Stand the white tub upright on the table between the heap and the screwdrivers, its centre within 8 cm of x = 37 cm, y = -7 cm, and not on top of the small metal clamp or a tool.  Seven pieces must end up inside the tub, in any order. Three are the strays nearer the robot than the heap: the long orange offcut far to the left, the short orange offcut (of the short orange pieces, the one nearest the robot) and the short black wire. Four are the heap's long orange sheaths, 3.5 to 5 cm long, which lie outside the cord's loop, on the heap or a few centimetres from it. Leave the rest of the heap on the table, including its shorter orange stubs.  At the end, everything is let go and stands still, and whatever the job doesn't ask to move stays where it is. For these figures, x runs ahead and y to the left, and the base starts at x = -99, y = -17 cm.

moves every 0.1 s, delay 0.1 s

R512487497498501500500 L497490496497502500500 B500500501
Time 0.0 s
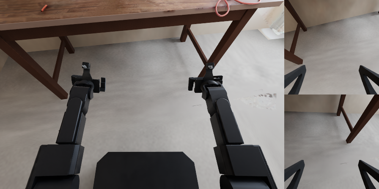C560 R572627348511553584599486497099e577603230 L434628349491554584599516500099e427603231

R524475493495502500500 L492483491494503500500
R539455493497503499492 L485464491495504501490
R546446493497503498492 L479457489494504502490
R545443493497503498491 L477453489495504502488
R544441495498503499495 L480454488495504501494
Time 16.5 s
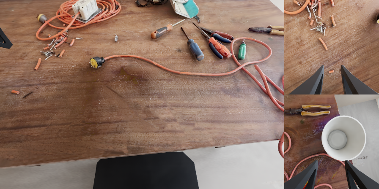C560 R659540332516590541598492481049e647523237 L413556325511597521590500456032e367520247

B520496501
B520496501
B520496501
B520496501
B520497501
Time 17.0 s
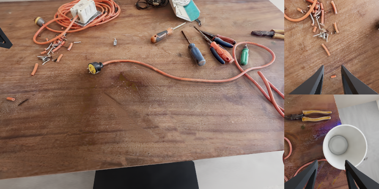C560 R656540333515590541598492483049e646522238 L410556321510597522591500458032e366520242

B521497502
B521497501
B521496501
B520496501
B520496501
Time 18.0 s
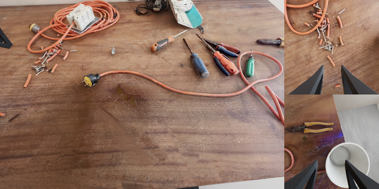C560 R656538328515590541598492482049e645520232 L410554318511597522590500456032e365518239

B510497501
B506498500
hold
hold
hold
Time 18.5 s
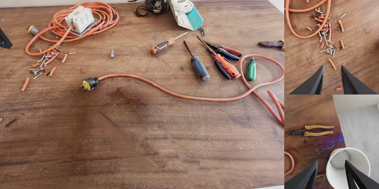C560 R658539329516590541598492481049e646520233 L412555321511597521590500456032e366519243

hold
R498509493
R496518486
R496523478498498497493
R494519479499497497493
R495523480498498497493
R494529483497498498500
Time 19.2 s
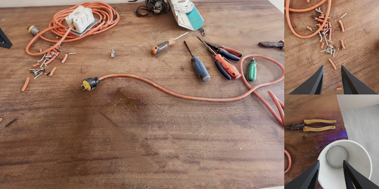C560 R657548323515589544598493481042e646508224 L412555321511597521590500456032e366519243

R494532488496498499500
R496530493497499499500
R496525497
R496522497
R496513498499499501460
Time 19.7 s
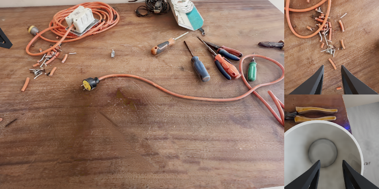C560 R657561319516589542598490482040e645501223 L412555321511597521590500456032e366519243

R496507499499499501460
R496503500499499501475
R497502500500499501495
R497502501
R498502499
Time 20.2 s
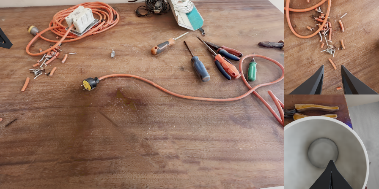C560 R656563319516589542598491482000e645501223 L412555321511597521590500456032e366519243

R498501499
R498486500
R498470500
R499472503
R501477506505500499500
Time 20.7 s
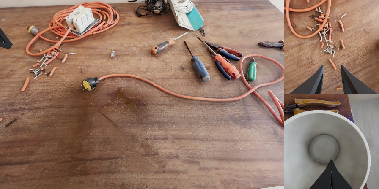C560 R655561318514591538598492483000e645501223 L412555321511597521590500456032e366519243

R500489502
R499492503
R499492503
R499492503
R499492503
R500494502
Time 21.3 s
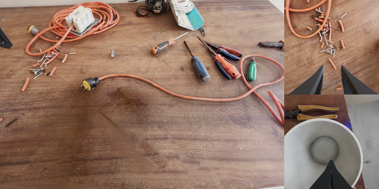C560 R655558318515590540598492483000e645500222 L412555321511597521590500456032e366519243

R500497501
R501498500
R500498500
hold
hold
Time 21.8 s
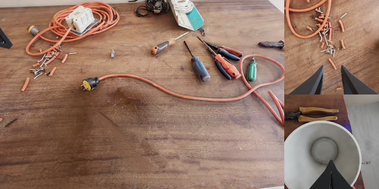C560 R655557319515590541598492483000e645500222 L412555321511597521590500456032e366519243

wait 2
R491490503499500500534
R483481506499500500534
R472481515503498500532
R467492514502497501512
R464500514500497502500
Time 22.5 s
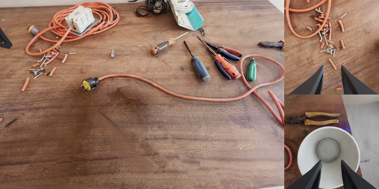C560 R650550320517590540598490481036e645505223 L412555321511597521590500456032e366519243

R466502514
R470513513502498502500
R478523508
R490529502
R494534500497498500500
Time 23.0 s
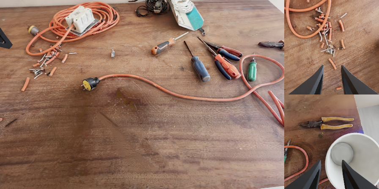C560 R638551326516589543598492482038e646518229 L412555321511597521590500456032e366519243

R497535497496499500500
R497531497496499501500e500497503
R497523496496499501461e500497502
R501511496497500499461
R503502499500501499476
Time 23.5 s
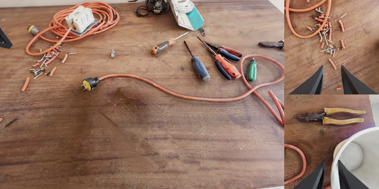C560 R636563326514590540598492484015e646518230 L412555321511597521590500456032e366519243

R501502499500501500494
R500503499499500500494
R500503499499499500494
R500488500
R501473499
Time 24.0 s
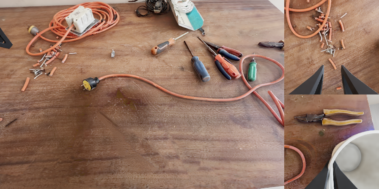C560 R637563325514591540598492484005e646517230 L412555321511597521590500456032e366519243

R502474503
R502484506504501500494
hold
hold
hold
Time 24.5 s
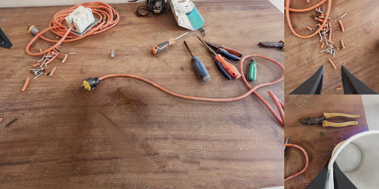C560 R637556325515590541598492484005e646518230 L412555321511597521590500456032e366519243

hold
R489491502500497500495 L498503494500505501500
R477482503500493500495 L497506489499509501500
R476481507502492500495 L494507489498505501500
R473482507502492500495 L494509488497506501500
R468482506501491501495e499504513 L495511485496510501500
R474486506503492501494e499497508 L494510489496505501500e499489492
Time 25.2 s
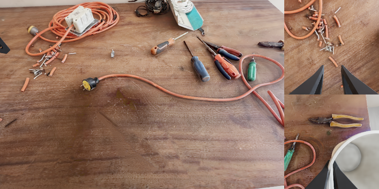C560 R629549326512591541599491492005e646521233 L411556317512597520582502442032e365517240

R474494503500492500495 L493509492497503501500e499489493
R468500501498491500495 L494503492499505501500
R458495506501489500495 L493503491499505500500
R457496506501489500495e497496520 L493506490498506501500
R458499505500489500495 L492507490498506501500
